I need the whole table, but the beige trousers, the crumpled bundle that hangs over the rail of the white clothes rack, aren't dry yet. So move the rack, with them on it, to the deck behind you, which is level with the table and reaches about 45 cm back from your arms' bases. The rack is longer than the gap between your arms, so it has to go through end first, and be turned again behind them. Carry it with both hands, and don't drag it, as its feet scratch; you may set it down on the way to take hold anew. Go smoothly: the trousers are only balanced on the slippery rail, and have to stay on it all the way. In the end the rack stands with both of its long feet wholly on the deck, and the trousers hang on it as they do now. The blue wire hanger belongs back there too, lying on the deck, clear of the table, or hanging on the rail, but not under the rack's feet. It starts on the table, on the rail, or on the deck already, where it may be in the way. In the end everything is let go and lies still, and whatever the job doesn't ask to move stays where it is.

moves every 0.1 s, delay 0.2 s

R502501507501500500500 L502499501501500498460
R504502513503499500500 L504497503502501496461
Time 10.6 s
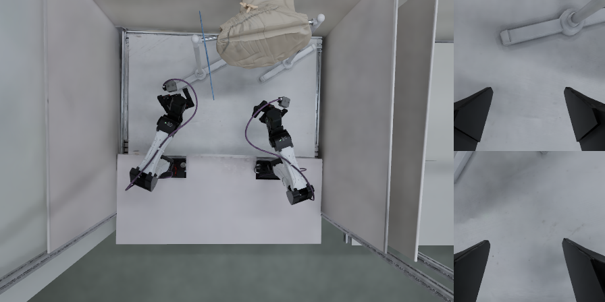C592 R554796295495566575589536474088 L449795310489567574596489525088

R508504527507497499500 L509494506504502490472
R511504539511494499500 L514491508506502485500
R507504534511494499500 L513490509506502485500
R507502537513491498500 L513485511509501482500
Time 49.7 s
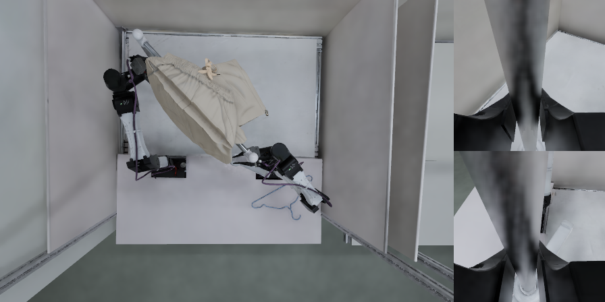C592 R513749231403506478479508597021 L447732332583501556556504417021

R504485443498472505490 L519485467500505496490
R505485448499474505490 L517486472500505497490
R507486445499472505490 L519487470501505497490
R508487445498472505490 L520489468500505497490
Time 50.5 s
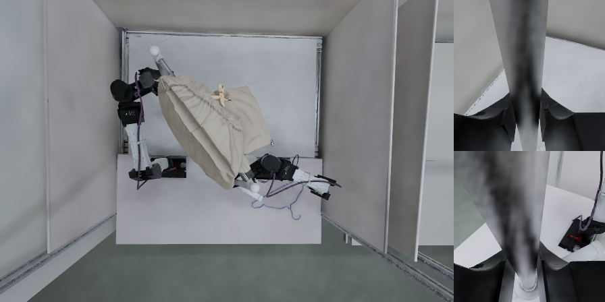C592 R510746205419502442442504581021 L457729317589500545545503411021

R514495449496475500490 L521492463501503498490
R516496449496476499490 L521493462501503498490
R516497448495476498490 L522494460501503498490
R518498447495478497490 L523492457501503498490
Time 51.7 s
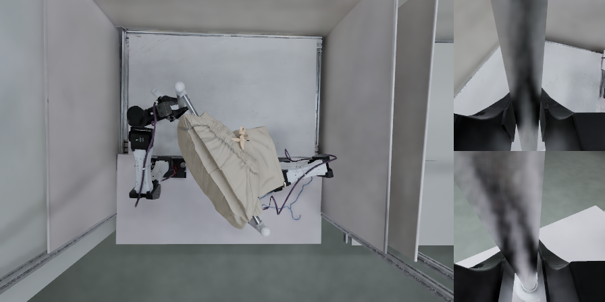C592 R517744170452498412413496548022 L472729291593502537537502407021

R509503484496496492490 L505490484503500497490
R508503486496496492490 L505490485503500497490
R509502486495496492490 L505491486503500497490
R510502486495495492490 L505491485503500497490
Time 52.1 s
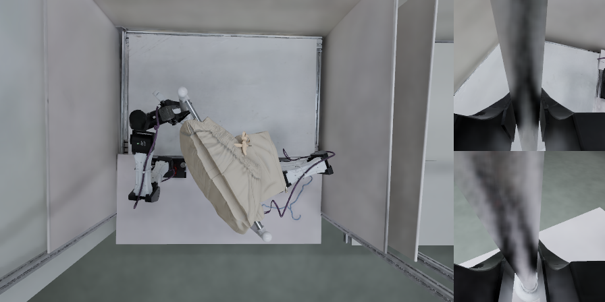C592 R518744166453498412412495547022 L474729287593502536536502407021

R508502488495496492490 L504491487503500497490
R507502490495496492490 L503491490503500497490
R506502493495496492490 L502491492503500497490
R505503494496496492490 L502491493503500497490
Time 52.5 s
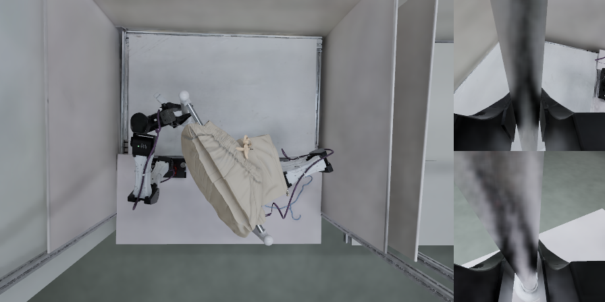C592 R519744164454498411411495546022 L475729285593502536536502407021

R505503494496496492490 L501491494503500497490
R505503494495496492490 L501491494503500497490
R505502494495497492490 L501491494503500497490
R504502495496497492490 L501490495503500497490
R503503496496498492490 L502488497504501497490
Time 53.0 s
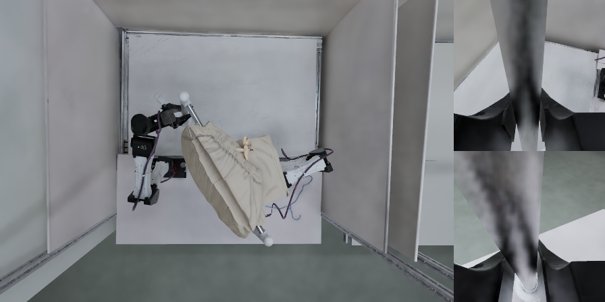C592 R519744163455498411411495545022 L475730284593502536536501407021

R502503498497499493490 L501488498504501498490
R502504498497499493490 L501490498503501498490
R502504499498499494490 L500493499
R502503499499499495490 L500495499
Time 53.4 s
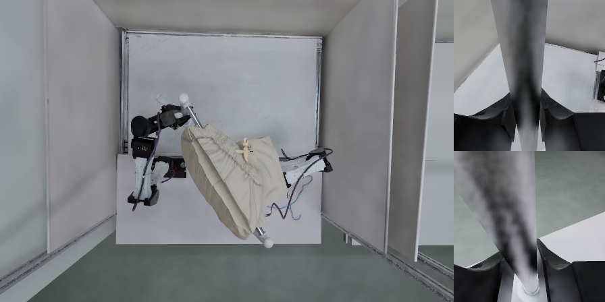C592 R520743162456496410410498544023 L475729283593500537537502407021

R502503500500500496490 L500498500
R501503500
R501503500
R501503500
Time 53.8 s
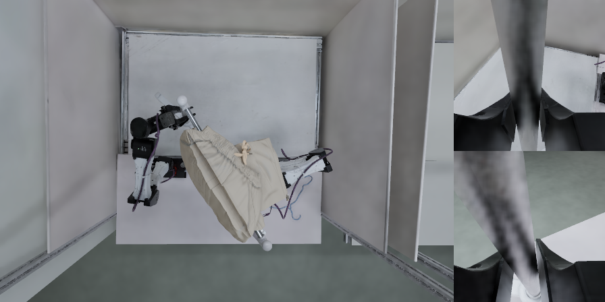C592 R520743162456496410410501544025 L475727283593498537537504407021

R501503500
R501503500
R501503500
R501503500
R501503500
R501502500
R501502500
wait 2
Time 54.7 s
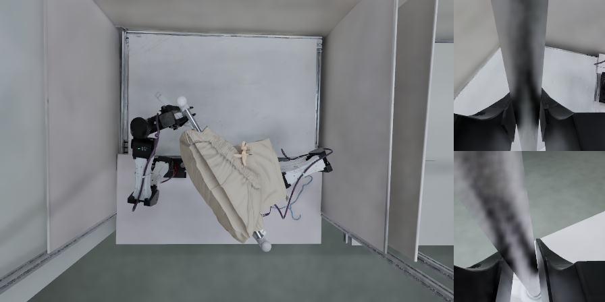C592 R520744162456497410410502544025 L475727283593498536536504407021

hold
hold
hold
hold
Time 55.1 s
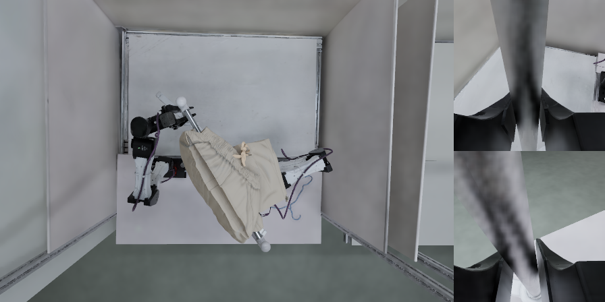C592 R520744162456497410410503544025 L475727283594498535535504406021

R502499497 L501500496
R503499494 L503500493
R508500485501499499490 L507501484500501499490
R513500477 L509501475501502498490
R518501469502498497490 L512500464502505496490
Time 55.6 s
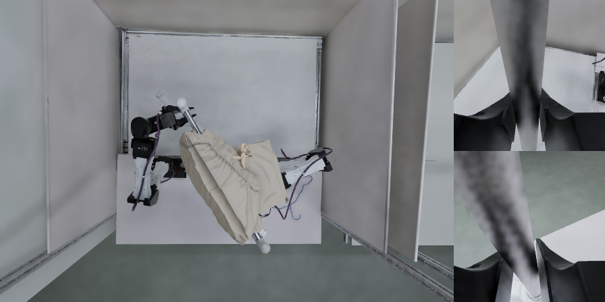C592 R520744161455498411411504545025 L476727282594499534534504406021

R520500465503498496490 L514503459502507494490
R516495471503500498490 L513506468501506494490
R514489474501501501490 L513507471499508495490
R513484475499502504490 L513506472498509495490
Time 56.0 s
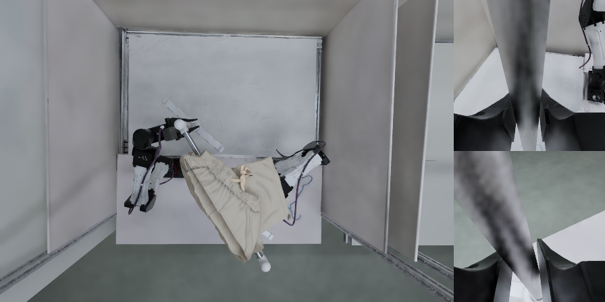C592 R527748151459506409409511541027 L480725269597494525526509404021

R516481473498501505490 L514507468497511496490
R511479480496500507490 L510509478494507497490
R510475480495499510490 L508508477493508499490
R511472479494498512490 L509509475492509500490
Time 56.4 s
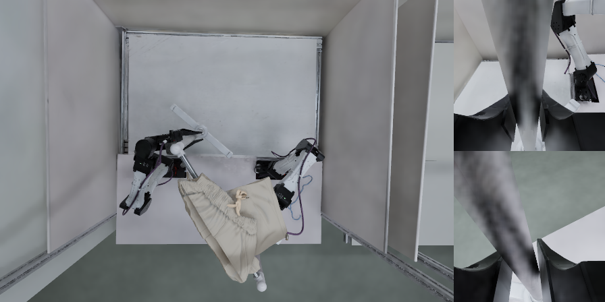C592 R534751141461515409410517541027 L483724256599490511512515402021

R515469475493497513490 L511511469491512502490
R520467470492495514490 L511511462490514503490
R520466470492495515490 L509511460490514504490
R519464472491495515490 L507509462489513505490
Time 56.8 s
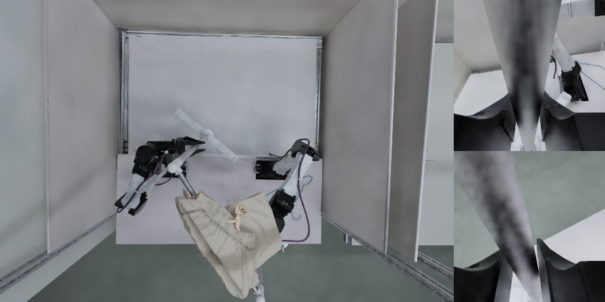C592 R539752135462519409411519541026 L486723246599489498500521402022

R520461471490494516490 L505506459489514506490
R520461471489493517490 L503503457489515507490
R519461472489493517490 L502502458490514507490
R520461471488493518490 L501503457490515508490
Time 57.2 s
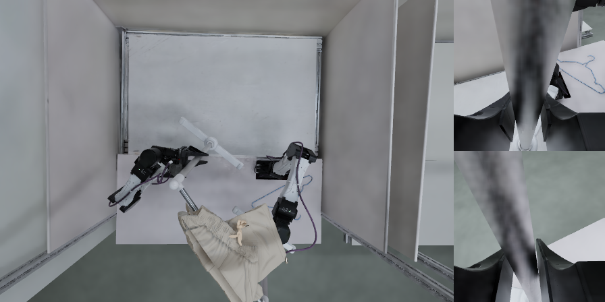C592 R546752127466521408410520538025 L488724234598492482484522404024

R521460471487493518490 L500503456490515508490
R519460473487493517490 L500503461491513508490
R520461474487492517490 L498502459491513509490
R522463474487491517490 L496502456491515509490
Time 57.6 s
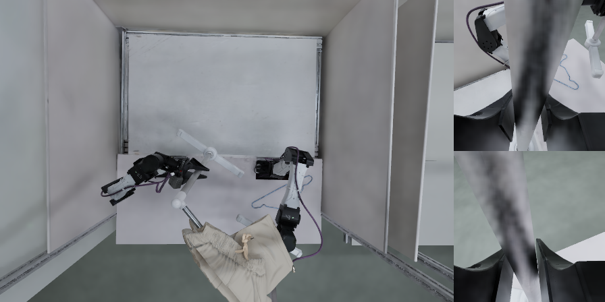C592 R553751118471519406407519532025 L488723220593496465466521408024

R521465477487491517490 L493501456491515509490
R521468479488490517490 L489501453491517509490
R521469481488490517490 L487499453492517508490
R521470482488490517490 L485497453492517507490
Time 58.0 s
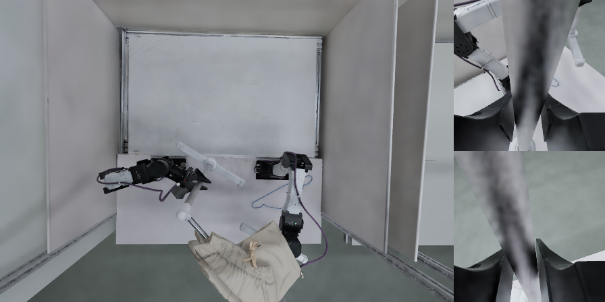C592 R560749111477515404405518525025 L489724208588502452452518414025

R521472486488488517490 L482498451492517507490
R519474489488488516490 L480498453492516506490
R519475491488487516490 L478498453492515505490
R518482496488487515490 L477502455492514505490
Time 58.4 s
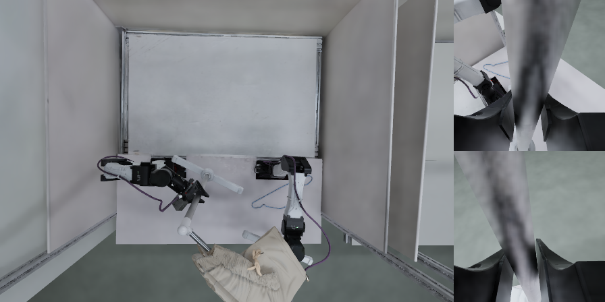C592 R566749106484513402403517518025 L486726196579507439439514422024

R518491499489486514490 L476506454492513505490
R518499502490485514490 L477510455492512505490
R520510509491484512490 L482520461492508504490
R521514514491484512490 L486525468490503502490
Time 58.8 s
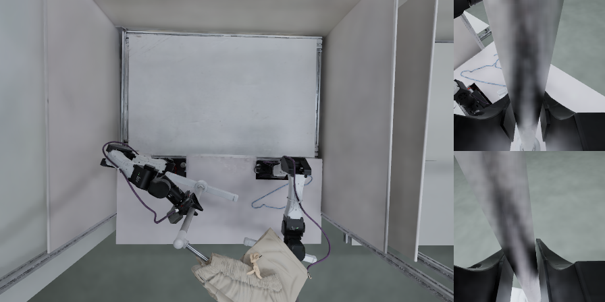C592 R572749104496508400401516505024 L479729180568511427426513434022

R520514518489484511490 L489524474489499501490
R516512517488486511490 L494522483487494499490
R515510515485487511490 L499519490485491499490
R514510513484488511490 L504520495483487498490
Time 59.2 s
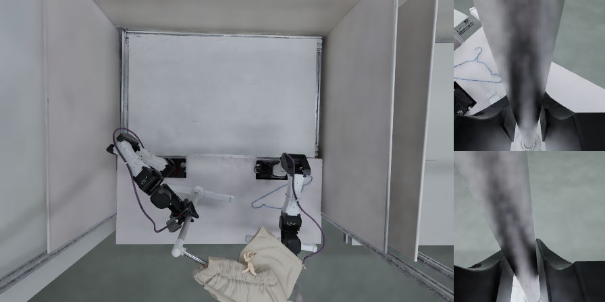C592 R577763107507513401402517495024 L474743170562519424422514439021

R511496509483490511490 L505506498483489497490
R510495506482491511490 L506505499482490497490
R509495505481491511490 L506507501481490497490
R510504506481491511490 L506516501481490497490
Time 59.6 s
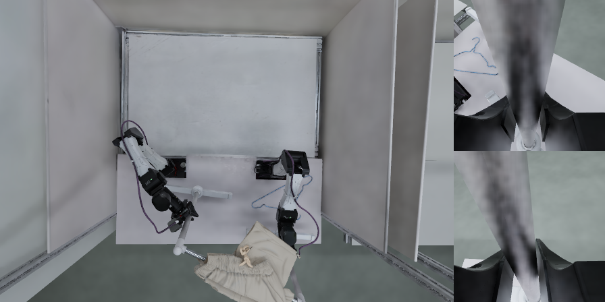C592 R580777111513515402402518489024 L473756168566521428425516436021

R509496505482492510490 L506507501483491497490
R508494502482492510490 L506506501483492497490
R507491499482493510490 L506504500483493497490
R507495498482493510490 L506509500483493497490
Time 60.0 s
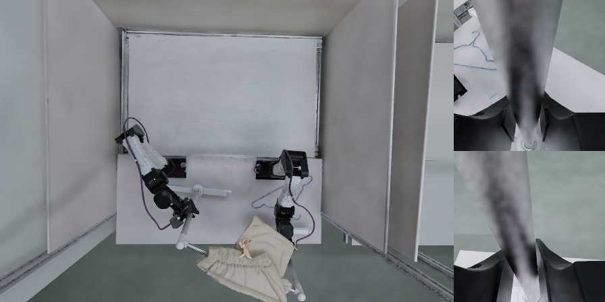C592 R581787114516515402402517487024 L473766168568520430427516433021

R507495499483493510490 L506506500484494497490
R506492498483493510490 L505502500484494498490
R506487498483494510490 L505498500484495498490
R506484498483494510490 L505496500484495498490
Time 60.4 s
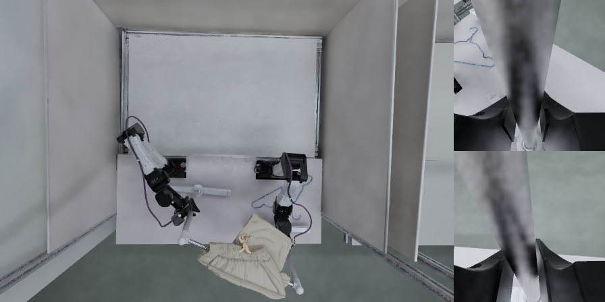C592 R581794114516514402402517486024 L473774168569519431428515432021

R506481498483494509490 L505494500484495497490
R506480498483494509490 L504493500484495497490
R506480498484494509490 L505492501485495497490
R506483499485494509490 L505493501486495498490
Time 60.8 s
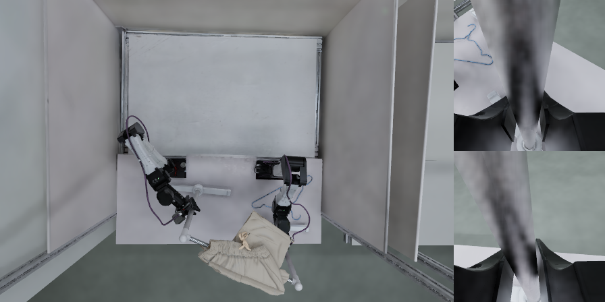C592 R581798114517512402402516485024 L473778167570518431428514432021

R506486500487494509490 L505495501488495498490
R506488500487494509490 L504496501488495498490
R506487501488494509490 L505495501489495498490
R506487501489494509490 L505494502490495497490
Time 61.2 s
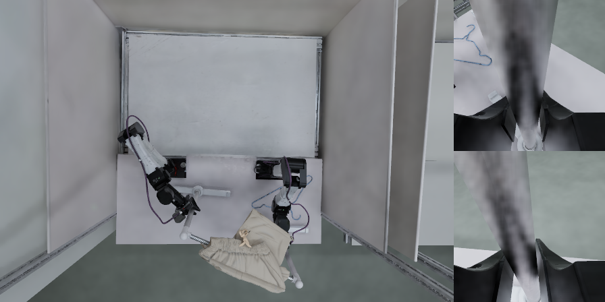C592 R581798114517509402402515485024 L473779167570516431429512431021

R506487502490494508490 L504494501491496497490
R506487502490494508490 L504493501491496497490
R506487502490494508490 L504493502491496497490
R505488501491495508490 L504492502492496497490
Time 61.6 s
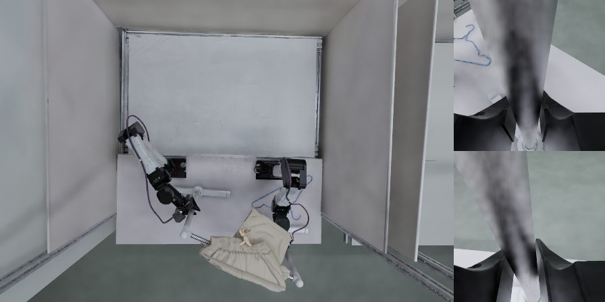C592 R581798114517507402402514484024 L473779167570515431429510430021

R504488500492496508490 L504491501493497498490
R503488499492497508490 L504490501494497498490
R502488498493498507490 L503490500495498498490
R501488498494498506490 L502490500496499498490
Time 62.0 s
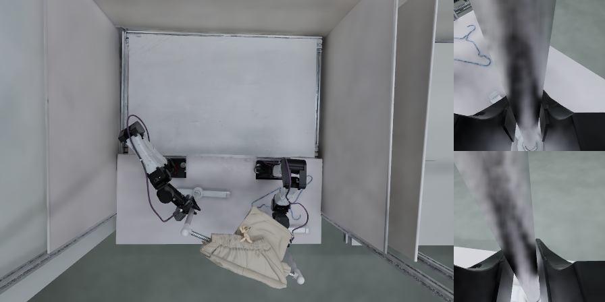C592 R582798114520505402403512481024 L473780167572512432431508428021

R500488498495499504490 L501492500498500498490
R500490498496500503490 L501494500
R500491498497500501490 L501495501
R500492498 L500495500
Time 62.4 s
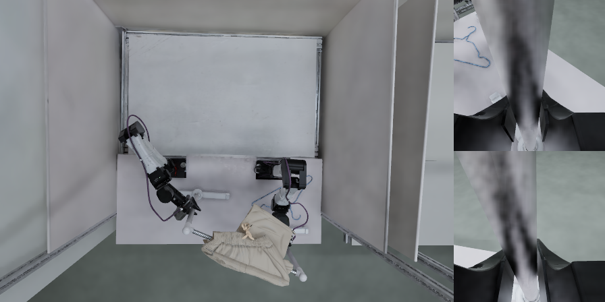C592 R583797114522504402403507478022 L474779167573510432432504427021

R499492498 L500495500
R499492498 L500496500
R500492498 L500496500
R500492498 L500496500
R500492498 L500496500
R500493498 L500496500
R500493498 L500497500
R500495499 L500497500
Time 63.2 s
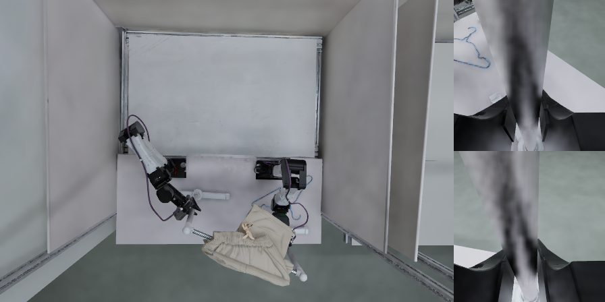C592 R583797114522503403403506478022 L474778167573509432432504427021

R500496500 L500498500
R500497500
R500498500
hold
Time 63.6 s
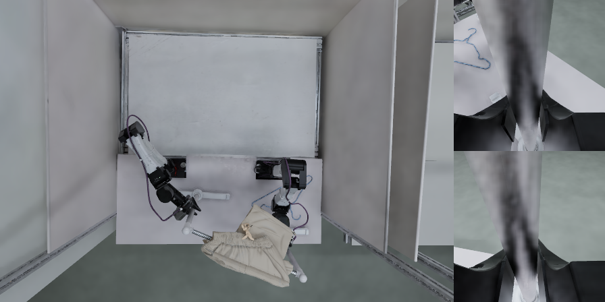C592 R583796114522502403403506478022 L474778167573509432432505427021

hold
hold
hold
hold
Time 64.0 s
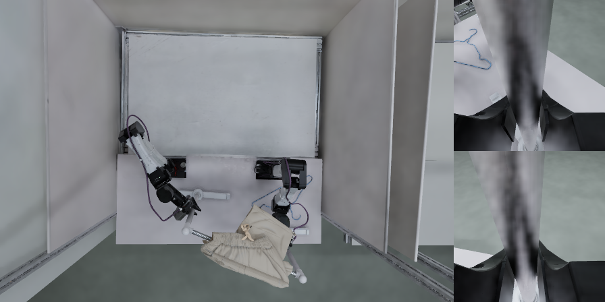C592 R583795114522502403403506478021 L474778167573509432431506427021

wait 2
R499503500 L500500500
R499505500 L500502500
R499508500 L500505500
R499511501 L500507500
R499515501 L500510500
R499518501 L500512500
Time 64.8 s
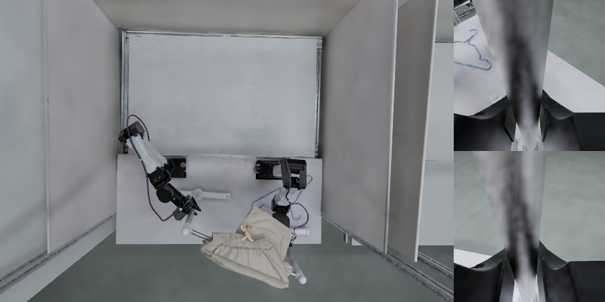C592 R583794114522500403403505478021 L474778167573508432431506427021

R499520502502501500523 L500513500500499500524
R500521503503500501523 L500514500500499500524
R500521504504500501540 L500514501500499501540
R490530503508504504540 L501539500508499508540
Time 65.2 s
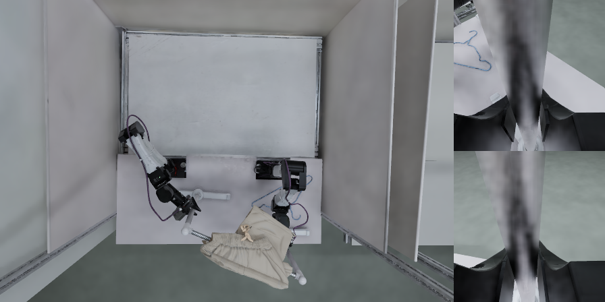C592 R584792113523496403403507476031 L474774167573503431431506427031

R483537502511507505540 L503560496515499514539
R481540501512508506522 L503568495518499516522
R481541501512509507506 L502567496518499516506
R481540501511508507500 L501562499516499515500
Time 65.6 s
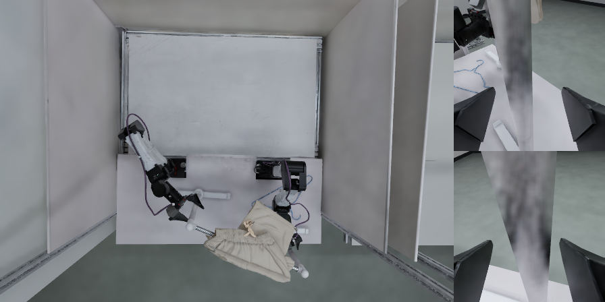C592 R588789113529490405405508470083 L474763168572486432432503427084

R484535501510507506500 L498552501513500512500
R487522500507506505500 L498537503510500510500
R491510500503504503500 L498525503507500507500
R496503500 L498515502505500505500
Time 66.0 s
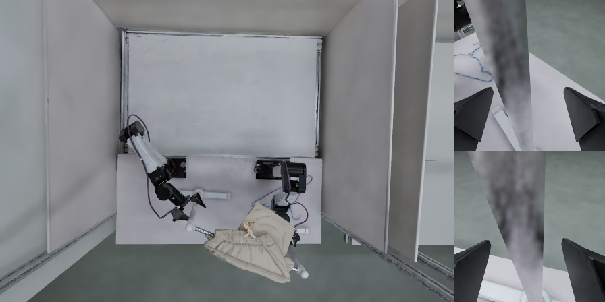C592 R585797114525498403404508475086 L474774167573499432432505427087

R499499506 L495507505504501503500
R501498511 L493501509
R503497524 L487491518
R504492530 L484485521
